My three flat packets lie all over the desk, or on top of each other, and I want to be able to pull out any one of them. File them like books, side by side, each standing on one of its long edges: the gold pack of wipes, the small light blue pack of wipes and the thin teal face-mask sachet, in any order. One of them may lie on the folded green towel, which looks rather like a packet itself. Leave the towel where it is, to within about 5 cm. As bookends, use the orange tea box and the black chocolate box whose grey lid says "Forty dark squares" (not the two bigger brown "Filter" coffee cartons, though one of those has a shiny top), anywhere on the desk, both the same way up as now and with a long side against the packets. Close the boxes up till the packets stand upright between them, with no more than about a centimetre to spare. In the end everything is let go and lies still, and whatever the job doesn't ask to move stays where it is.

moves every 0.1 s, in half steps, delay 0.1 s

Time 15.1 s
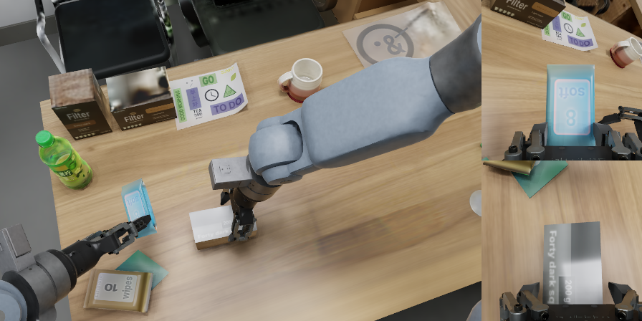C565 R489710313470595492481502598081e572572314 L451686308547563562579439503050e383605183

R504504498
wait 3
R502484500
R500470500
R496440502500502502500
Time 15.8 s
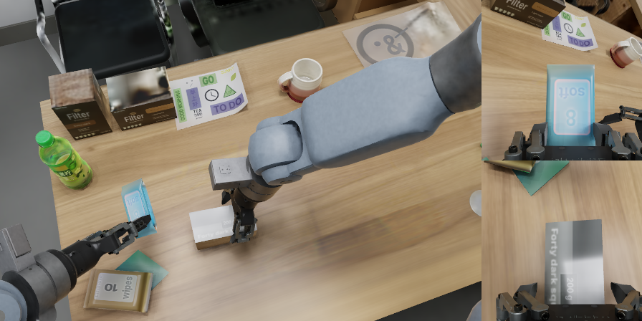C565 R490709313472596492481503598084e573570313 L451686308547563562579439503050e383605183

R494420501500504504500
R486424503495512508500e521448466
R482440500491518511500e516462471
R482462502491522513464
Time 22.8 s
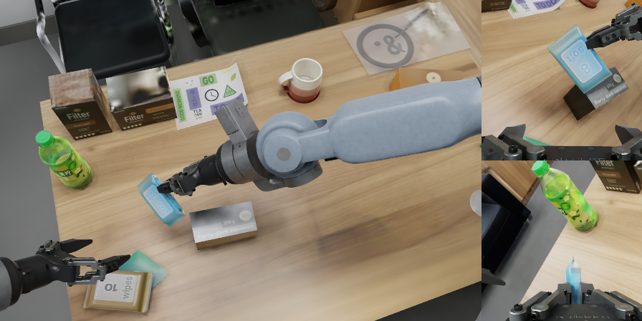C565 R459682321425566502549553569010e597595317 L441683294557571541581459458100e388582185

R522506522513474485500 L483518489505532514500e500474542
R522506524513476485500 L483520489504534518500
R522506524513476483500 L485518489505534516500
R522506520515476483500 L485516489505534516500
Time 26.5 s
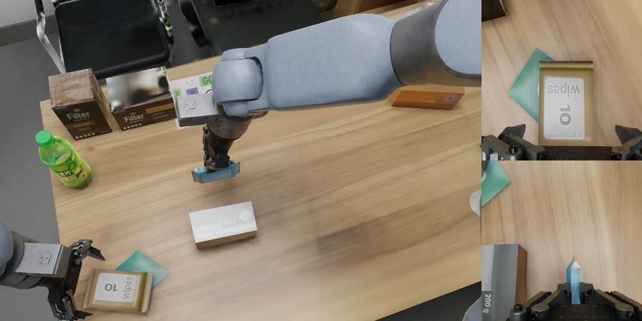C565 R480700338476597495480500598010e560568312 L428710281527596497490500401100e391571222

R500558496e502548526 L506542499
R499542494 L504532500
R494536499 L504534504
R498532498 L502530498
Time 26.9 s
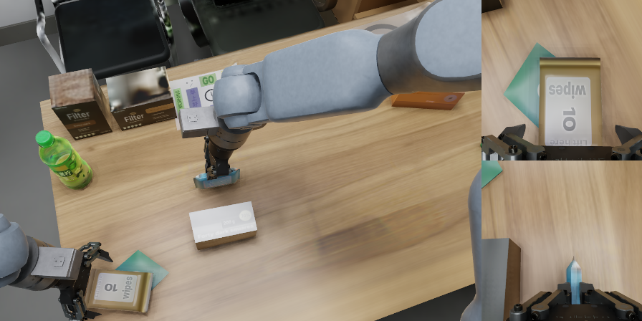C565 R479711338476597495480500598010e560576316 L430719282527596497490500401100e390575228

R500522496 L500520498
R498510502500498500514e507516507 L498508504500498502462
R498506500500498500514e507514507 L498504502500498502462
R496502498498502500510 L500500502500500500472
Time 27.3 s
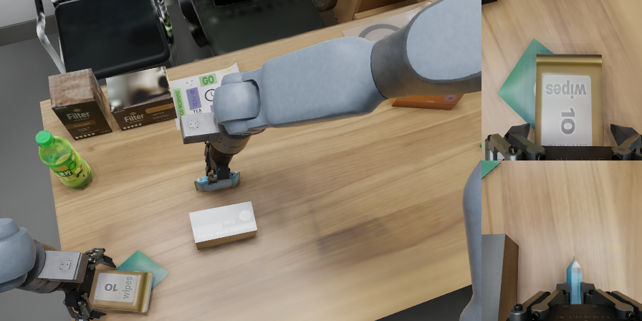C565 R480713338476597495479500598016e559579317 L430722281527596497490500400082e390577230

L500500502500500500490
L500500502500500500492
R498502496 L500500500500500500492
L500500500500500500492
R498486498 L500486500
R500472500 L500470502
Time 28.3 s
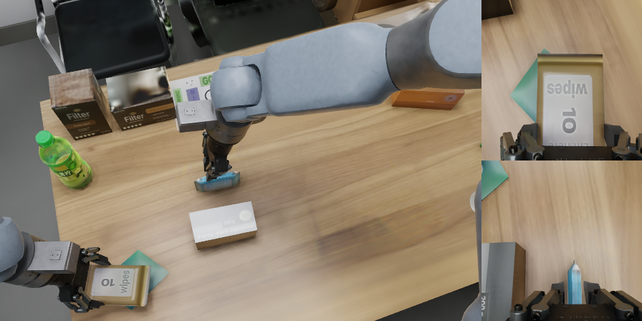C565 R479702337476597494480501598022e562573314 L431713283530595498497499400071e390574225

R500452498500506504500 L505486510499480492490e499498490
R495468492495510508500 L503488514497480492490
R493472485489518511500e521482490 L515484517495470486490
R491472485487524513538e525482488 L512482521495466484490
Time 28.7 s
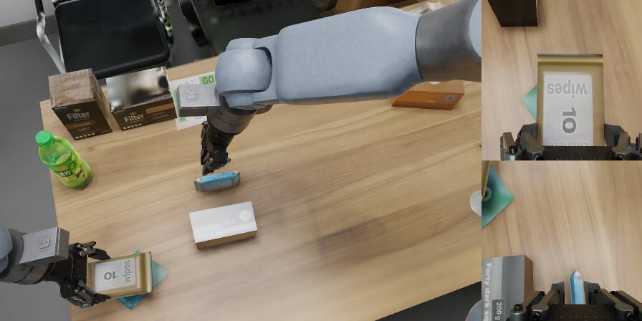C565 R478691335469595492489505599022e569568312 L434709286539592502518495402071e389574221

R491478485489526513538 L514480519495466484490
R494484481487528515527 L512480521497466486490
R492482479487526517509 L512480521497466486490
R490482479487526517500e525488490 L515482517495466484490
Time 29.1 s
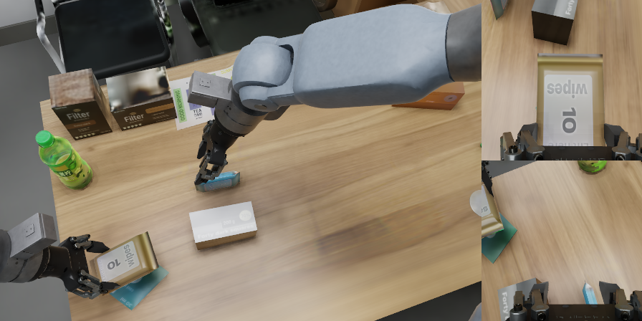C565 R476687333459591491506513599059e575567311 L437705290547588509539489408071e387577216

R490484475485526517500e517484487 L517482517495466484490
R494484479487526513500 L517480517495466484490
R494486481487528515500 L517480517495466484490
R492484479487526515500 L516480519495466484490
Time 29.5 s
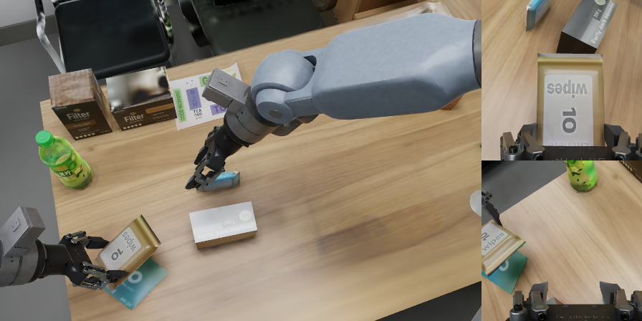C565 R473684328446584491524525594060e581566309 L440701294554582519559480422071e385582209

R492484475487526515500 L519480518495466484490
R490484475487526517500 L519480518497468484490
R490484473485526517500 L519480516497468484490
R490486473485526515500 L519480518495466484490e499514470
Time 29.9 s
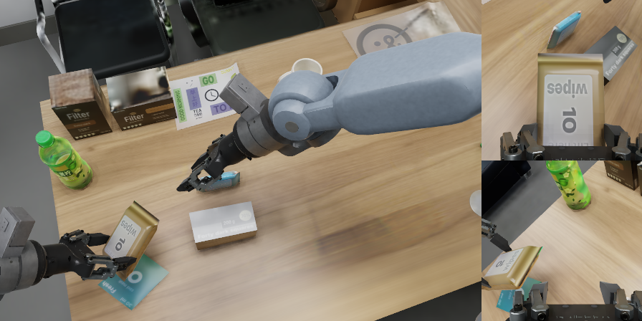C565 R471680325435576496538538584060e589569309 L443698298557576531574470440071e383587202

R490484473485526515500 L521480518495466484490e500508476
R490486473485526517500 L519482516495468484490
R490486475487526517500 L521480514495468484490
R490486473485524515500 L521480516495468484490
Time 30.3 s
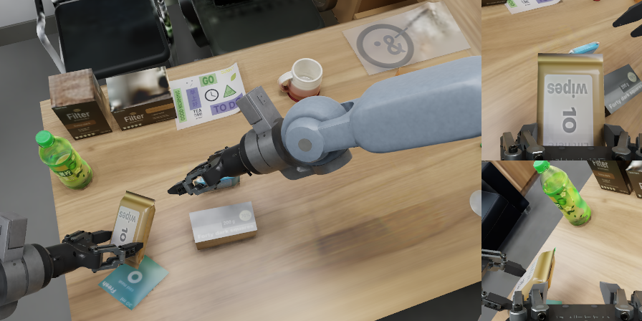C565 R468677321426567503549551571060e595572309 L446694302556571543582458462071e383590196

R490484471485524515500 L523478516498468482490e503500484
R490484475487526517500 L521478516497468484490e503494490
R490486471485526517500e529550510 L519480516495468486490
R490488473485524515500e529556512 L523478516495470484490
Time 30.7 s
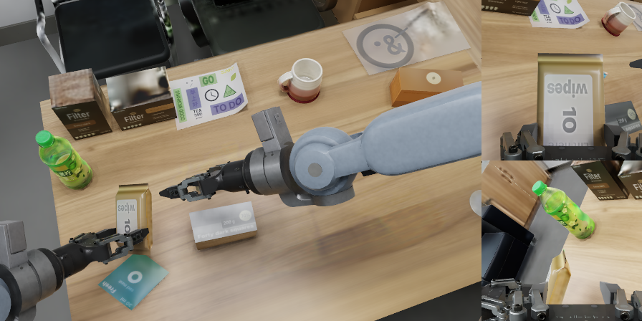C565 R466673317420558512554564555060e600577309 L448690306552566554584447485071e383592192

R490488475487522515500 L521482514497472484490
R494492479491514509500 L517484511499480490490
R497496484494508505500e518542506 L514490505499486492490
R499496494496506504500e518536504 L510490505500494496490
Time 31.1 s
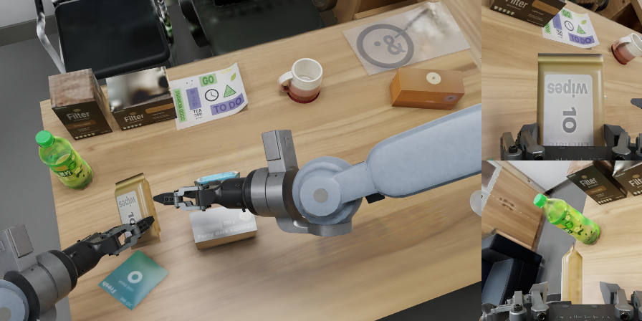C565 R464671313417552519555572542060e603586311 L451687309546563562579439502071e383594190

R500500496 L506496501
L504496500
L504498498
L504498498
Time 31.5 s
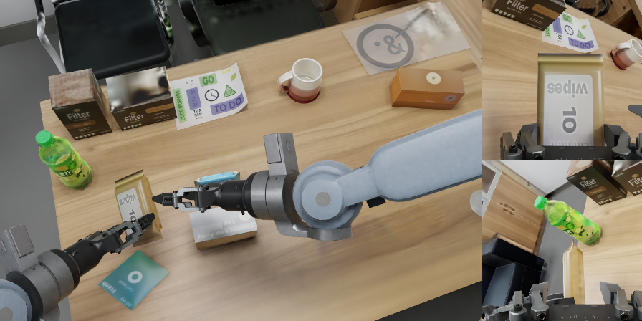C565 R464671313417552519555573540060e605589312 L452687309546563563579439503071e383594190

hold
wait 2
R492506501
R484512505
R471520510
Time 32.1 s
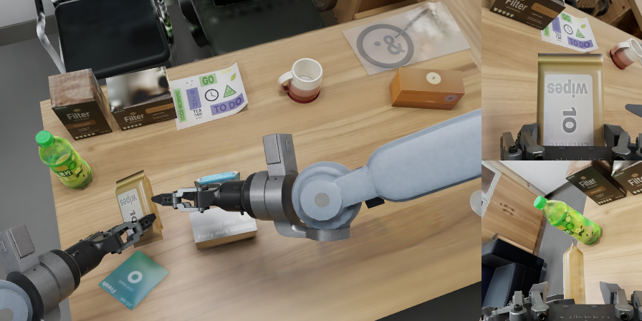C565 R463672313417552519555574540060e603591313 L452687309546563563579439503071e383594189

R461526515e470548526
R456528516e470558526
R459528515
R469518509
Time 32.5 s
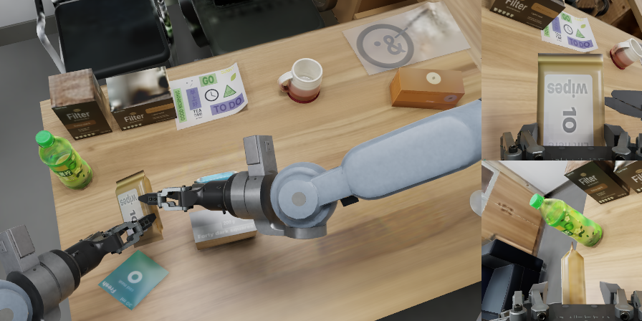C565 R456677315417552519555574540060e598597317 L452687309546563563579439503071e383594189

R481512506
R490504503502500500460e502526504
R496500502502498500460e506522501
R500500502500500500463
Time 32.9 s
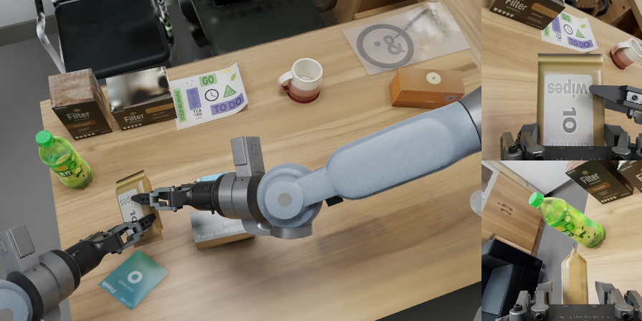C565 R452679316417552519555573540040e594601319 L452687309546563563579439503071e383594189

R500500502500500500482
R498498502500500500490
R498498502500500500491
R498498502500500500491
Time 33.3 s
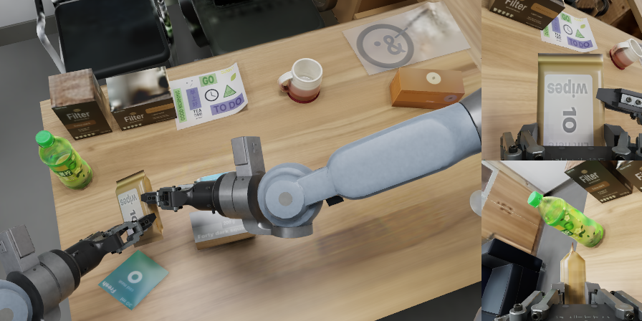C565 R453679316417552519555573540022e595602319 L452687309546563563579439503071e383594189

R498498502500500500491
L500502500500500500526
L500502500500500500526
L500500500500500500519
L500500500500500500505
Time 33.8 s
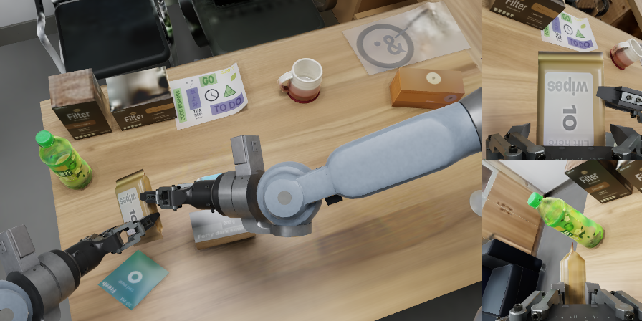C565 R452679316417552519555573540022e595602319 L452687309546563563579439503093e383594189

hold
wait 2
L495492494
L489486487
R504502500502496498490 L478474476
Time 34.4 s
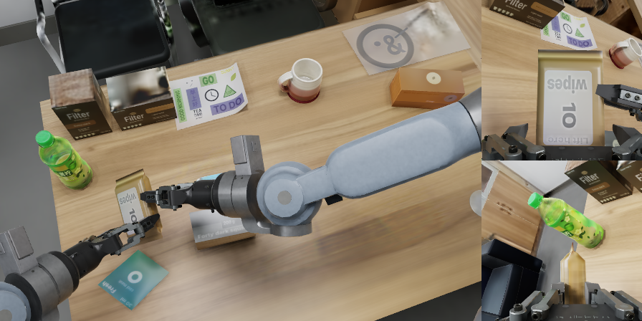C565 R452679316417552519555573540022e595602319 L451686307547563563579439503095e385589189

R508502501504492494490e516512495 L473468466500502502500
R515502509509484491490e523500492 L469476463499506508500
R519504512511478487490 L473488466497510512500
R524504520515474485490 L480506472497516516509
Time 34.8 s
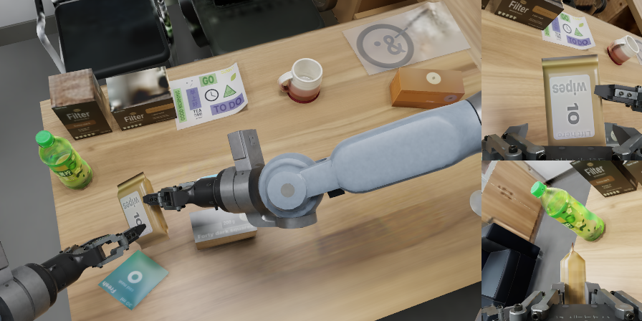C565 R455679316419557512554567551022e597600318 L446681300547565560581442499095e390575188

R526502520517474483490 L486520481496520518509
R528504522515474483490 L487528485494522520506
R525502518515472483490 L487530487494522520500
R526506522515474483490 L487530487494522520500
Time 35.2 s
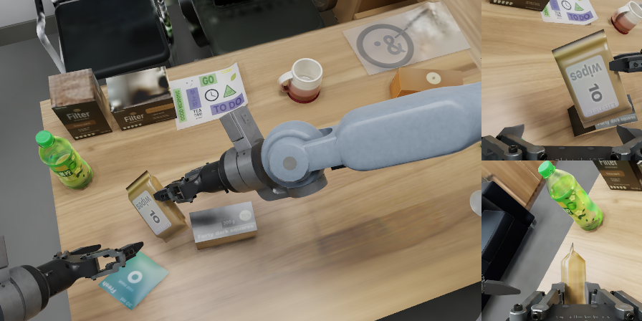C565 R459680318424565503549556567022e598594316 L445685296546572551587452489103e391572190

R525504518515474483490 L487532485494522520500
R525506518518472481490 L489530487494522520500
R525504518517472483490 L489530485494524522500
R525504518515474483490 L487530487496524522500
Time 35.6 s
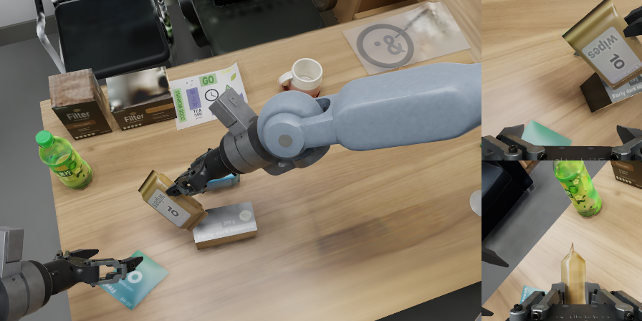C565 R464681320433574495539541582022e596587315 L443692293543581540590465475103e390572195

R527506518516474481490 L487532485494522520500e510470553
R525504516515472483490e459440490 L489532483494522520500e515464561
R525504518515472483490e453430486 L489532485494524522500
R528504522518472481490 L491532485494522520500
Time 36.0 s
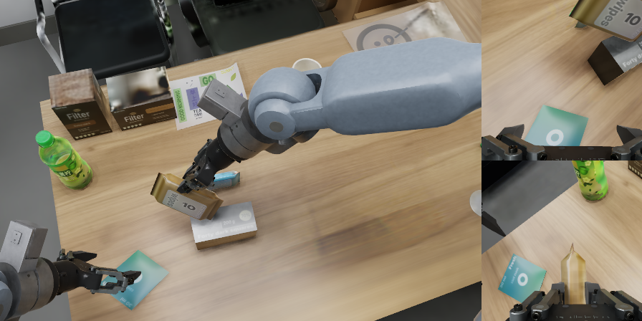C565 R469682322444582490525527593022e590579314 L440698289536588530589477460103e392567205

R526504520516472481490 L489532485494522520500
R527506516515474483490e448444480 L487532485494524522500e523474562
R525504516515474483490e438434473 L487532485494524522500e526470568
R527504518516474481490 L489528487494522520500
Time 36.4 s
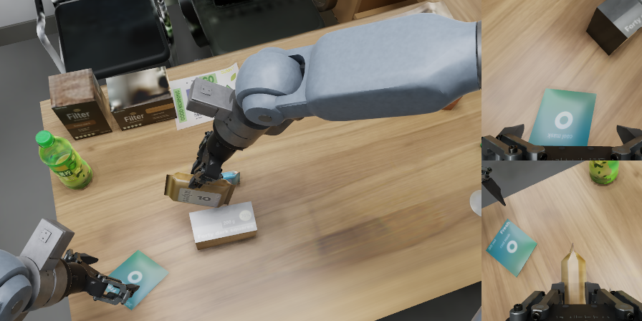C565 R474682324457590490507515599022e581568311 L438705286527594521583488446103e395564215

R521502518513478485490 L493524487497518516500
R517504513511482489490e456462476 L495520490497514512500
R515502509509486491490e456460474 L497518490497512510500
R517502511509488491490 L495514494497510510500e521488536
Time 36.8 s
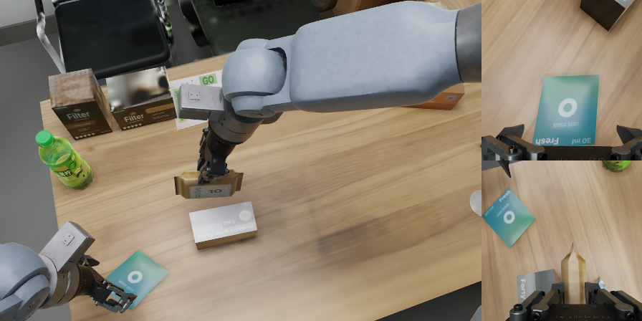C565 R478683326468594492492506599022e572560307 L437709284519597516577495436103e398561225

R513502511507490493490 L497510494497508508500e521486534
R511502507504490494490 L498510496498508506500
R507502507504492496490e479484488 L498508496500506504500
R507502507504492496490e477484486 L496508498499504506500
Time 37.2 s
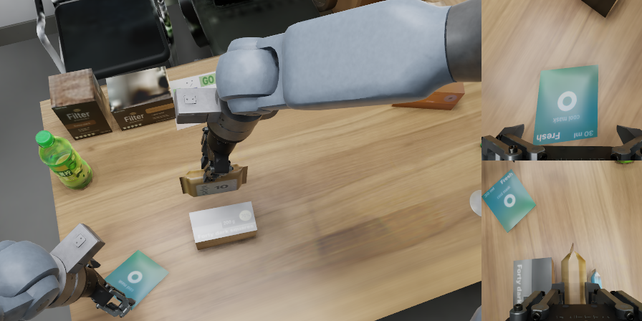C565 R480683327473596493484502599022e568557304 L436711283515598513573498432103e401560230

R511502507504492494490 L498508496499506506500
R507502507504496496490 L500506496498504504500
R504502504 Le509494511
hold
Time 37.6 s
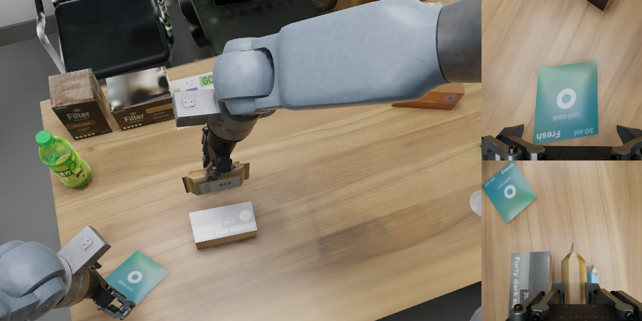C565 R481683328476597495480500598022e565555302 L436713282513598512571499430103e402559232

hold
hold
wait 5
R500512500 L500506502
R500524500 L502512504
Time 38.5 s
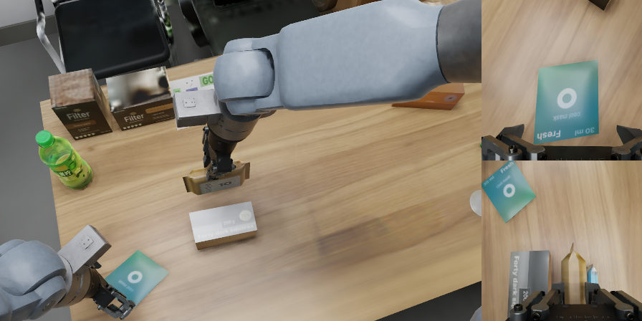C565 R481683329476597495480500598022e564555303 L436713282513598512571499430103e403559234

R502552496 L503520506
R500570496 L505524506
R502554494 L504518504
R500552496 L504520504
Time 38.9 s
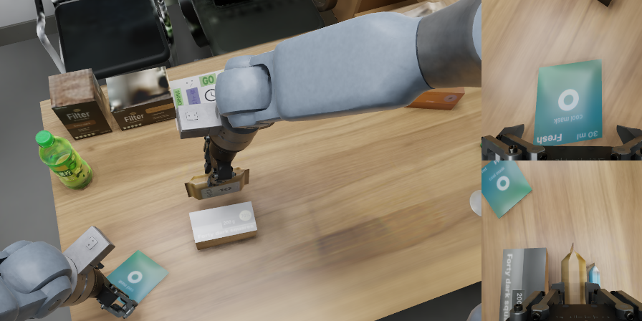C565 R481693328476597495480500598022e562560306 L436717283512599512571499430103e402562237

R498564500e495550534 L503528508
R502556494e501548530 L504524504
R501542494 L504520504
R496536502 L503520506
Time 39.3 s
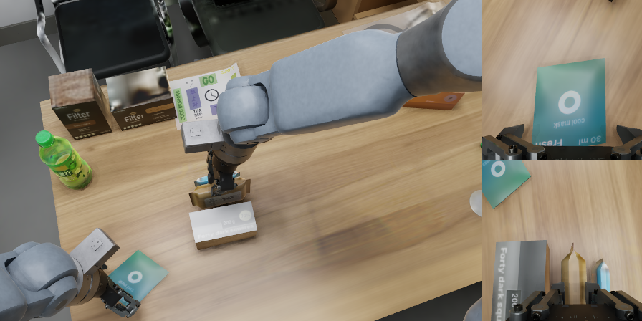C565 R482704328476597495480500598022e561567311 L436722283512599512571499430103e401566241

R498532498 L504516504
R500520498 L502510502
R500508500498500500516e507516509 L502504502
R500504500498500500516e507512507
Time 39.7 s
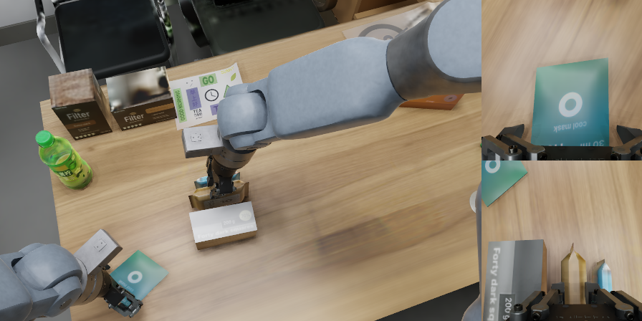C565 R482708329476597495479500598024e561571313 L436725284512599512572499430103e400568243

R498502498500500500512
R498502496
R498502496
R498502496
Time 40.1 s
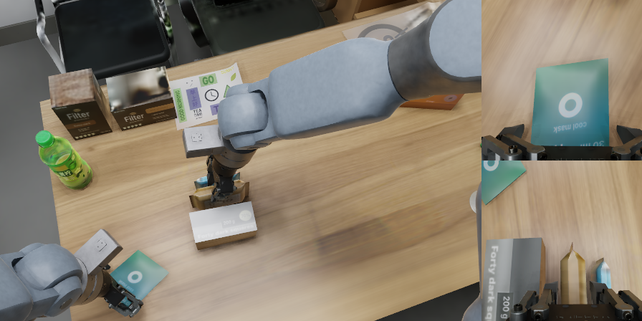C565 R482708329476597495480499598036e561572314 L437725284512599512571499430103e400568244

hold
R500486498
R500468498
R498452502
R498452504
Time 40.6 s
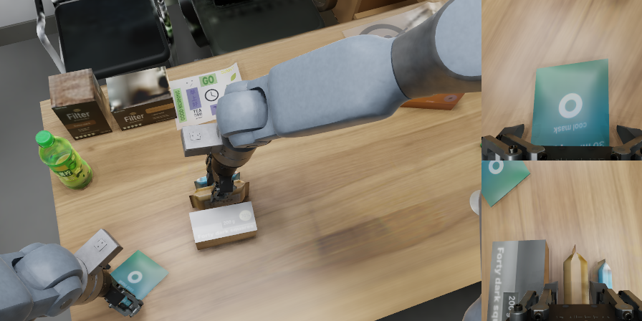C565 R482705328476597495479500598036e562570313 L437725284513599512571499430103e400568244

R498458504
R500466502
R500474502
R500484500
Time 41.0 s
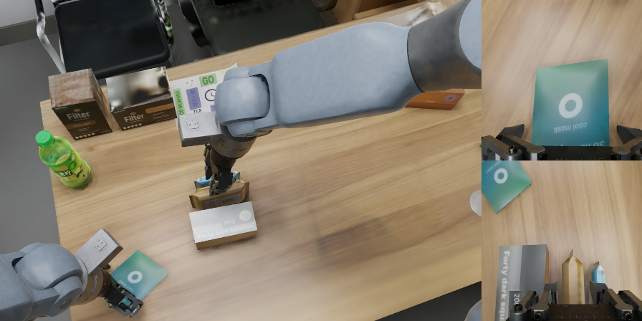C565 R481698328476597495479500598036e564565310 L437725284513599512571499430103e400568244

R500486500
R500484500
R500484502
R500486502
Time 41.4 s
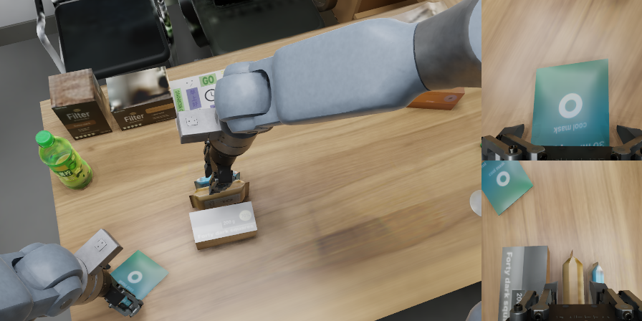C565 R481695328476597495479500598036e564564309 L437725284513599512571499430103e400568244

R500486502
R500486502
R500488502e495486490
R500492500e495488492
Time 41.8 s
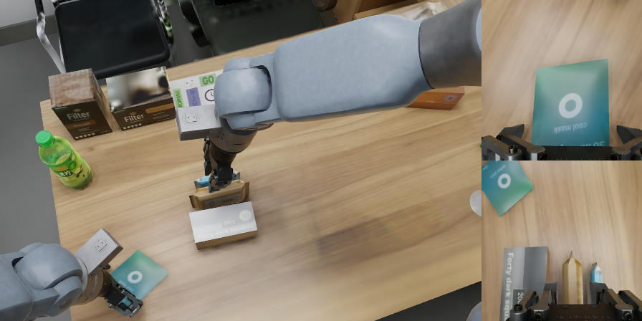C565 R481693328476597495479500598036e565562308 L437725284513599512571499430103e400568244

R502496502
hold
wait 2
L500504500
L500506500
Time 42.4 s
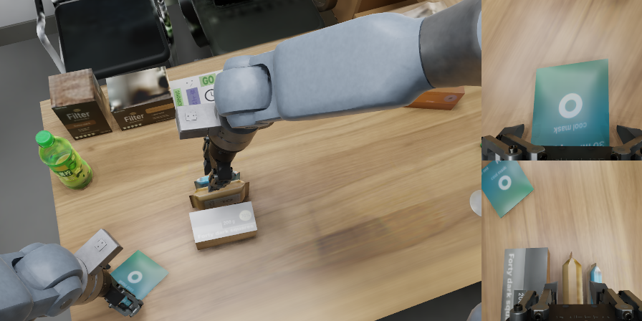C565 R481692328476597495479500598036e564561307 L437725284513598512571499430103e400569244

L500508500
L500508500
L500510500
L500510500
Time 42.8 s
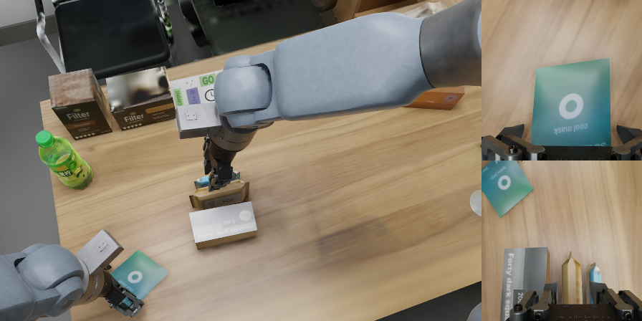C565 R481692328476597495479500598036e564561307 L437726284513598512571499430103e400570245

L500510498
L500500500
L500500500500500500495
L500498498500500500494
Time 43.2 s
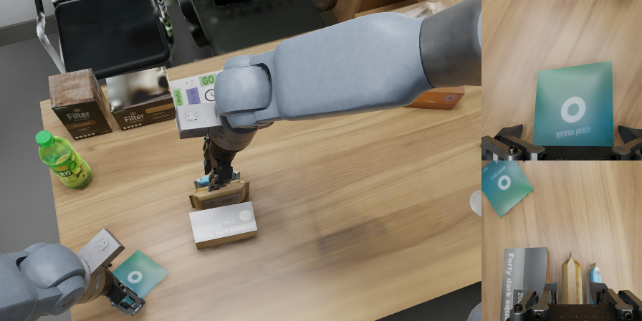C565 R481692329476597495479500598036e564561307 L437727285513598513571500430105e400570245

L498498498500500500495
L498496496
L498496496
L498498496
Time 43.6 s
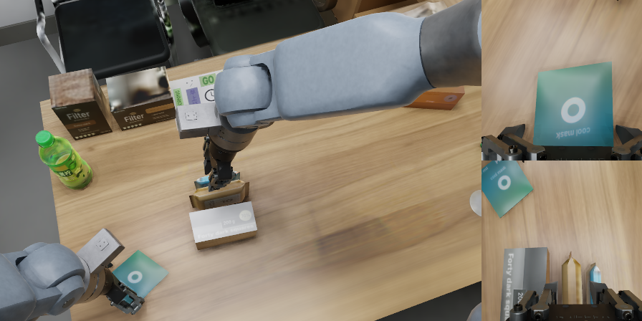C565 R481692329476597495479500598036e564561307 L437726285513598513571500430101e400570245

hold
L500498496
L500498496
L500498496
L498498496498500500495
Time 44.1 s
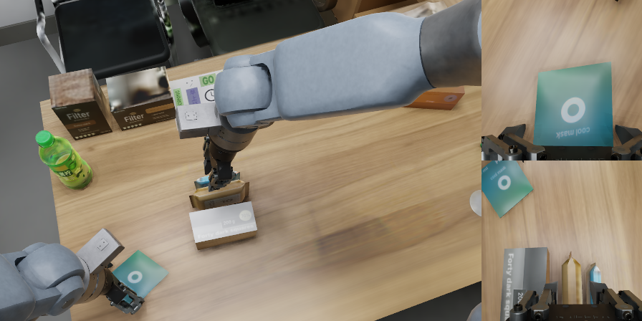C565 R481692329476597495479500598036e564561307 L437726285513598513571500430100e400570245

L500498498500500500495
L500500500500500500490
L500500500500500500490
L500500500500500500490
